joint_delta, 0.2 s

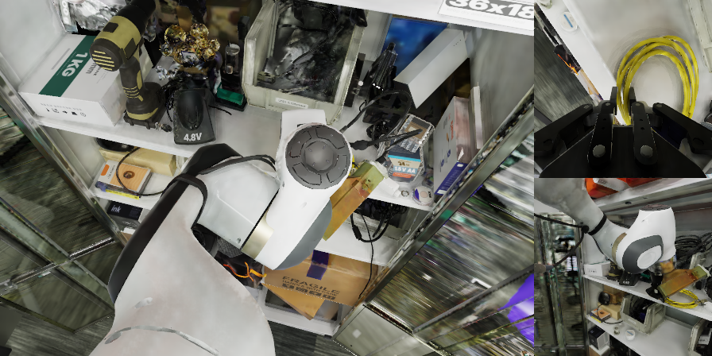R joints 11 6 -19 -121 19 155 -79, 670 -85 334, 48 5 -88, 74 -57 37, 16. Camera 272 -87 946, 53 8 -84, 17 -99 1

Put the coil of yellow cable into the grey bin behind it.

R499496499498497498500484
